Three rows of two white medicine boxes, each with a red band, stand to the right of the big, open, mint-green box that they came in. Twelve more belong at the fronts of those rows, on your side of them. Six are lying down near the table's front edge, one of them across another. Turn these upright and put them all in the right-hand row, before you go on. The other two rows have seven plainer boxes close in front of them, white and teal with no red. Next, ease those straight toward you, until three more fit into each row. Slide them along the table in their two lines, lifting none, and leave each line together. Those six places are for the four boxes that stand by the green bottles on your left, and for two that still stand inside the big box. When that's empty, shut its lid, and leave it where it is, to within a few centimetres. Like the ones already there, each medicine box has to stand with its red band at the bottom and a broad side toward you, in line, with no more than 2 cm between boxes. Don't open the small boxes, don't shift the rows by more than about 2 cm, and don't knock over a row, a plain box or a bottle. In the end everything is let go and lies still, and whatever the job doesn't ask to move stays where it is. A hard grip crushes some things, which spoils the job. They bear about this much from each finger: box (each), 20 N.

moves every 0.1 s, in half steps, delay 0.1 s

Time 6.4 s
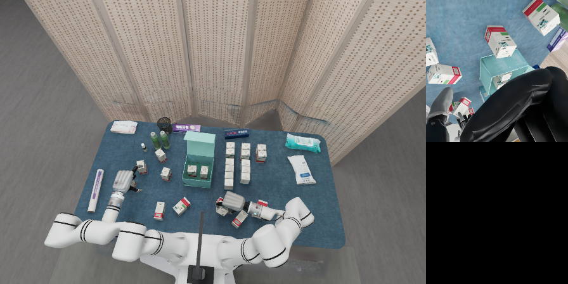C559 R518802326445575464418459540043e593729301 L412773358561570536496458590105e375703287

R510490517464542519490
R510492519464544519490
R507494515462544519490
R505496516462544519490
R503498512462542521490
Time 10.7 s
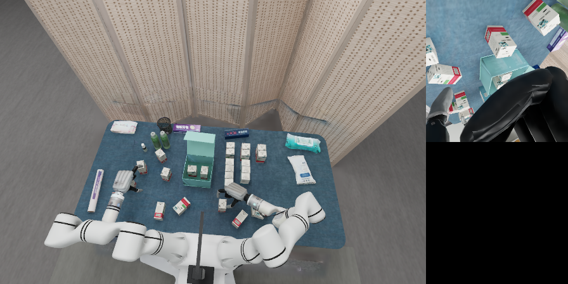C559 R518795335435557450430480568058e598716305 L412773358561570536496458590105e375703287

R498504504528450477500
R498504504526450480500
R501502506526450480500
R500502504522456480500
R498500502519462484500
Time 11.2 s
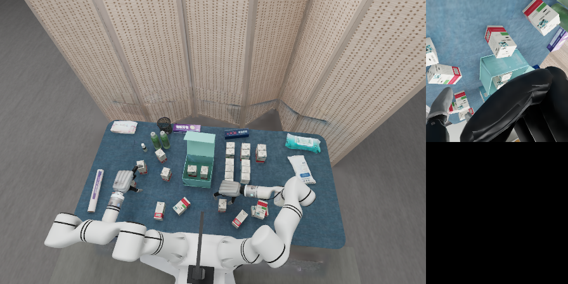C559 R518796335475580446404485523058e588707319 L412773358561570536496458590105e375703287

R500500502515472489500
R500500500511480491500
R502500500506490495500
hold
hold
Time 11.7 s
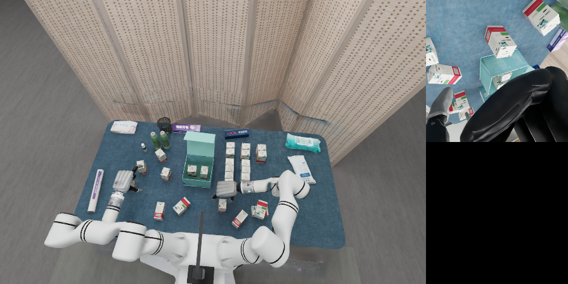C559 R518796336488585450401490507059e583704323 L412773358561570536496458590105e375703287

hold
hold
R500518500
R500536500
R500542498
R498538498
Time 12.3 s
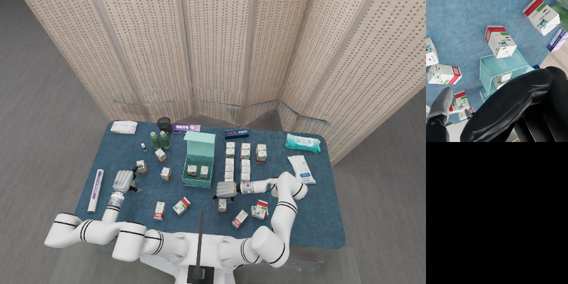C559 R518802336488586450401490507059e582708322 L412773358561570536496458590105e375703287

R498530498
R500524498
R500512498498502500491
R500506498500502500491
R500502500500500500483
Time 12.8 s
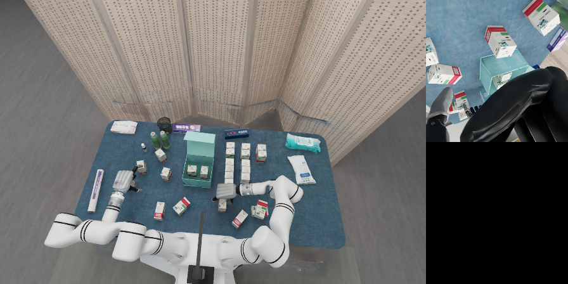C559 R518807336488586450401490507058e581714322 L412773358561570536496458590105e375703287

R498500500500500500483
R498500500500500500483
R498500500500500500483
R500500500500500500486
R500500500500500500491
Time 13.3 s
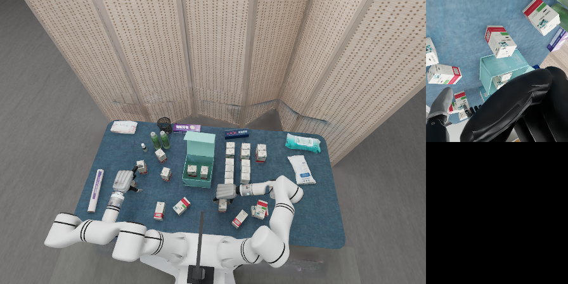C559 R518807336488586450401490507037e581712322 L412773358561570536496458590105e375703287

R500482500500500500491
R500464500500500500491
R511436507500508502490
R521422510500516502490
R548426522502534504490
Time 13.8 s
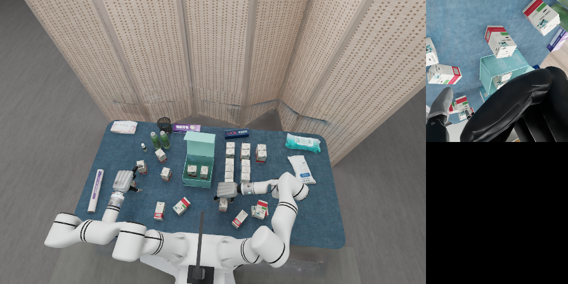C559 R520796336485586450401490512037e587704320 L412773358561570536496458590105e375703287

R567436528502550504490
R590450542500558504490
R595456552503556506490
R600466565504554504490
R597468570502550504490
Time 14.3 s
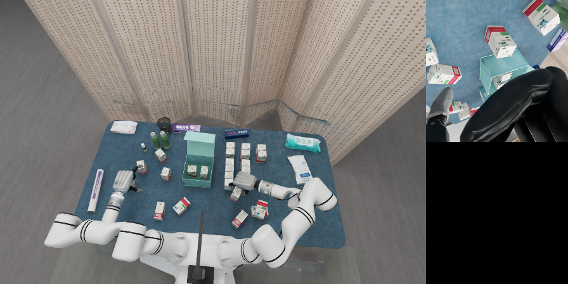C559 R541783348462586466417485554037e601692308 L412773358561570536496458590105e375703287

R595474578504548504490
R594480582506548503490
R590488588506550503490
R586494591506550503490
R580510591506552503490
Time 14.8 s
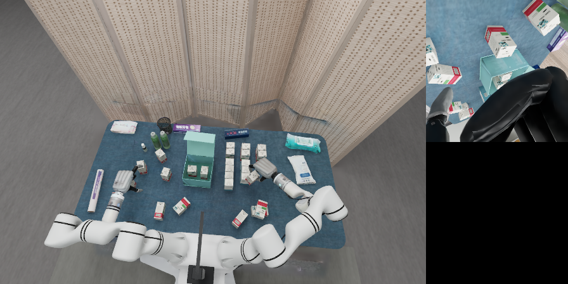C559 R564779370449586489448480583037e606694301 L412773358561570536496458590105e375703287

R576524592506554503490
R562548583505554508490
R551564576507556507490
R530578548505548508490
R517578529505542510490
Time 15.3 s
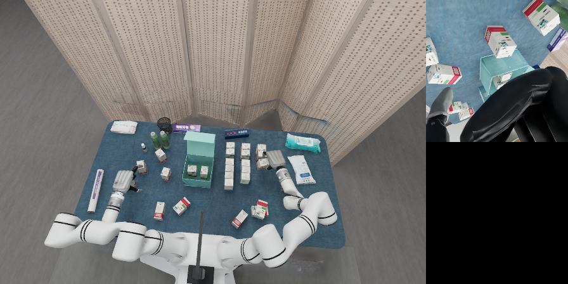C559 R579789388449585516487474596037e605708300 L412773358561570536496458590105e375703287

R509562513505530506490
R503544506504520504490
R504520504502510502490
R502506500
R504498502
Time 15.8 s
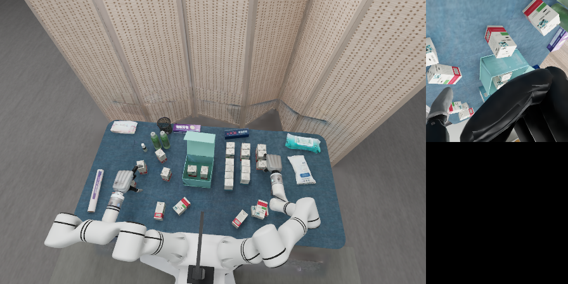C559 R580801391450582528506471596037e598723300 L412773358561570536496458590105e375703287

R504500502
hold
hold
hold
hold
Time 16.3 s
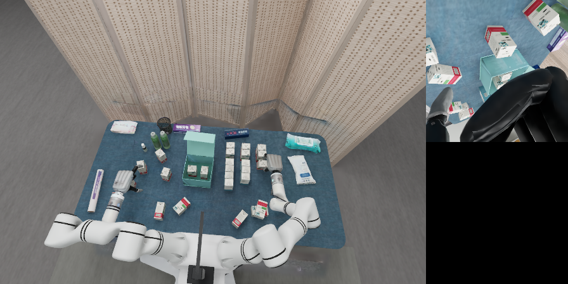C559 R580801391451582528507471596037e598724300 L412773358561570536496458590105e375703287

R503512506
R503522514498502502490
R501524512
R497522508
R498514502498500498527
R498508500498500498527
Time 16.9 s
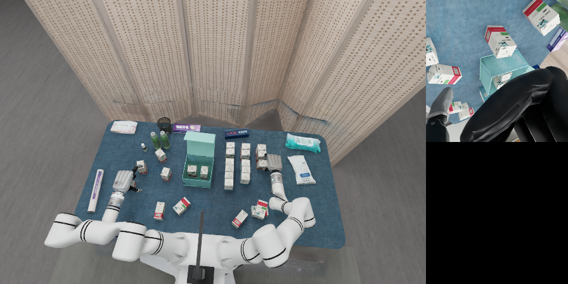C559 R581806393451582528509473596038e595727301 L412773358561570536496458590105e375703287

R498502500500500500514
R498500500500500500505
hold
hold
hold
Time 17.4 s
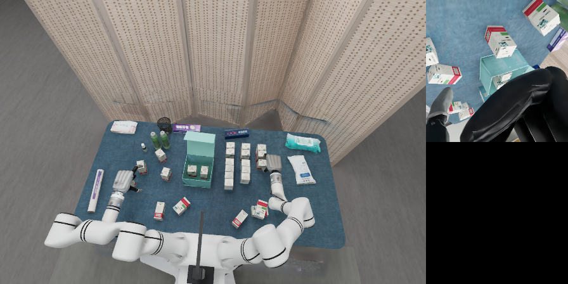C559 R581806393450582528509473596050e595727302 L412773358561570536496458590105e376704287

hold
R500492502 L500500500505510506500
R500484500 L502502500511520511500
R500462502 L510508495518534520496
R500444500 L517512490522544526500
R516440473506500503500 L527520484525548528492
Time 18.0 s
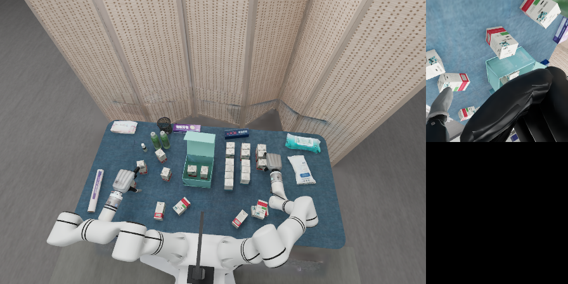C559 R580801393451583527508473596050e598723301 L413774358560574532516450585105e376707289

R529446441510498505500 L534526479527550528493
R543450416508498503500 L546536472525550528491
R544442410508498501500 L549540470525548528494
R546438406506500499500 L559546463525550528491
R546440404504500502500 L563550460525550528494
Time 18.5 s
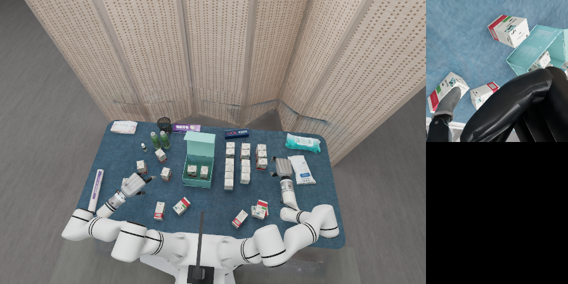C559 R588786377448579533507466594050e609711289 L422782351551582525562444555087e381718295

R544440406504500502500 L567552458522548526492
R546440406506500499500 L568554456522548526495
R542438406506498501500 L568554456522550526500
R544440404506498499500 L566554456522550526500
R539448416506498499500 L563552458523550528500
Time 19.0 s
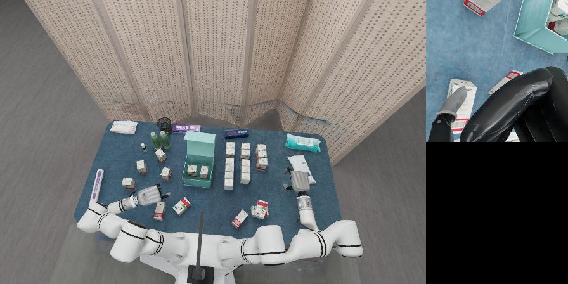C559 R599770354446576537507461592050e615696273 L439795341540588525590457510076e389726304

R534456427504500500500 L559552459523548528500
R524468450506500499500 L551544463523548528500
R517478464508498501500 L541540468523548530500
R508492481 L532530477523548530500
R505502492 L526524480523548530500
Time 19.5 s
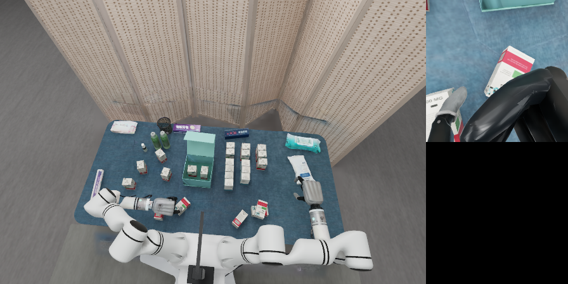C559 R605760340445573540507455589050e615689264 L453807331528591531590487459076e396720318

L515516489520542526500
L507510493518536522500
L500506498514526517500
L500502500509518511500
L498502500505510506500
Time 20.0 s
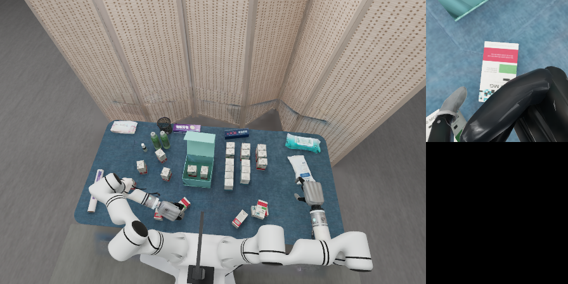C559 R605761340445573540506455589050e615690264 L456810329522590537576508436076e402711328

hold
hold
hold
hold
L498516500
L498534500
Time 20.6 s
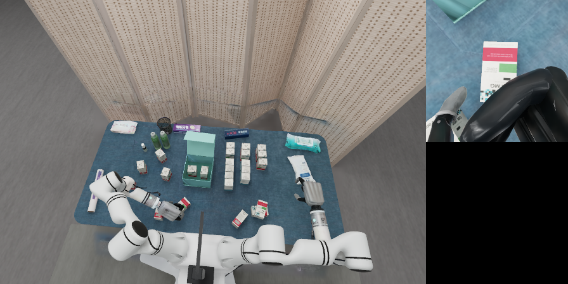C559 R605761340445573540506456589050e615690264 L456811330522590538574510433076e403711328

L500540496
L501536494
L502528496
L502522496
L502512498498500500491
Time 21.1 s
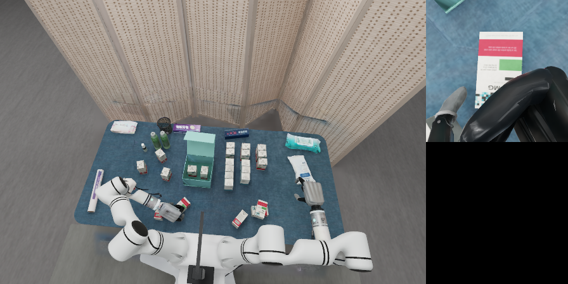C559 R605761340445573540506456589050e615690264 L455819330521590538574510433076e405719327

L502506496498500500491
L502500498500500500483
L502500498500500500483
L500500500500500500483
L498500502500500500483
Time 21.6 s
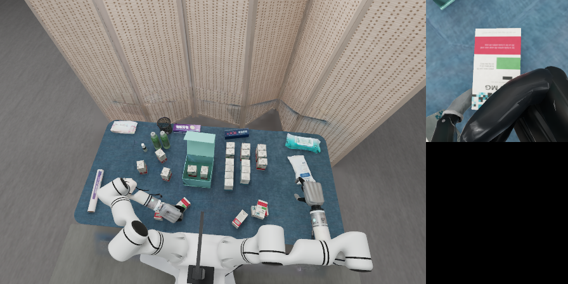C559 R605761340445573540506456589050e615690264 L456820330521590537574510433044e405720326

L500500500500500500488
L502500498500500500491
L502500498500500500491
hold
hold
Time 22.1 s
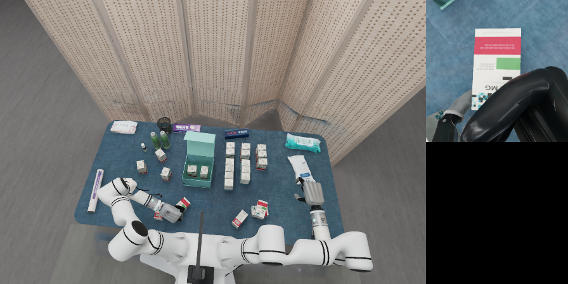C559 R605761340445573540506456589050e615690264 L456820329521590537574510433044e405719326

L500482502
L500464502
L506456501484486497490
L512456503468474497490
L536456503459466494490
L553458505455464494490
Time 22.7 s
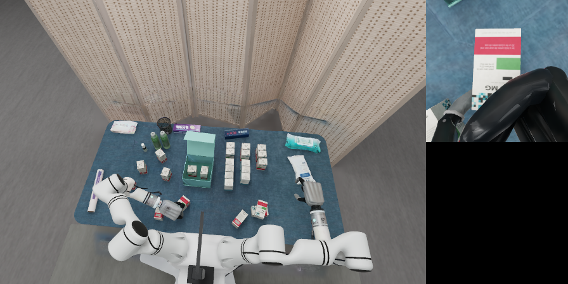C559 R605761340445573540506456589050e615690264 L458810329517596521584497445044e404713329

L571462506453464494490
L581468509455464494490
L589474508455462494490
L593478506453462494490
L595482508451462494490
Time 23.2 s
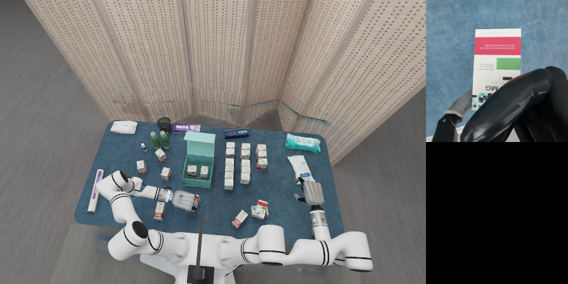C559 R605761340445573540506456589050e615690264 L478803331521597485596477483044e408712331

L595486510453462494490
L593488510453462494490
L589490508451464494490
L581492509451464496490
L577494507451462496490
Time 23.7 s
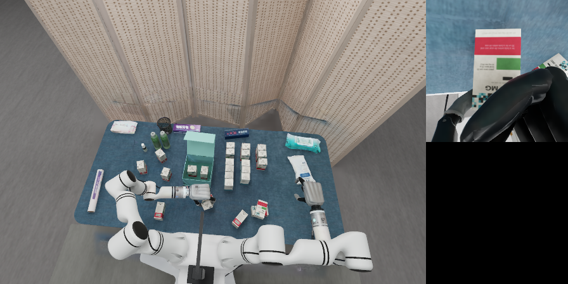C559 R605761340445573540506456589050e615690264 L501800334535582454593475527044e414717332

L567498506451462494490
L561500505451462494490
L549506504451462496490
L540506500449462494490
L526510500455466496490
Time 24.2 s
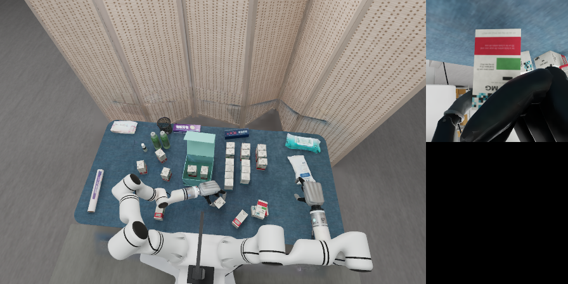C559 R605761340445573540506456589050e615690264 L514801336557557440576492564044e417723331

L518510498461470495490
L510510497472480496490
L504508498480486498490
L502504500490492499490
hold
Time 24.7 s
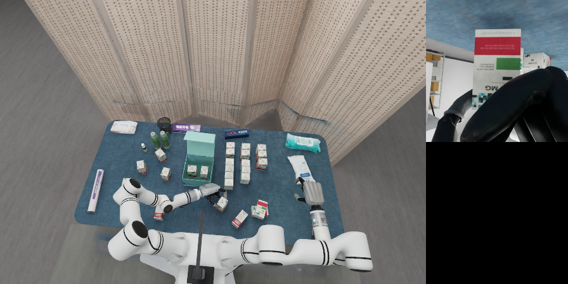C559 R605761340445573540506456589050e615690264 L516803336568542440564506576044e416728328

L504498496
L502498498
hold
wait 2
L502510498502502498490
L504520496504502496490
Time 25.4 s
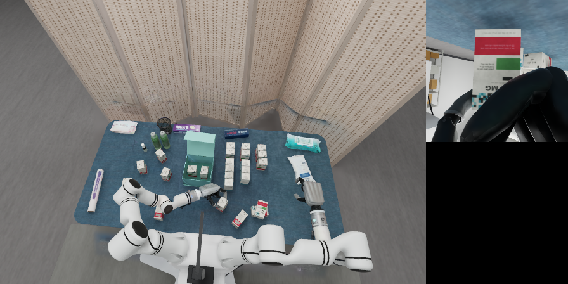C559 R605761340445573540506456589050e615690264 L517803336568541440564506576044e416729327

L502522496
L502518496
L500510500502500498529
L500506500502500498529
L500502500502500500515
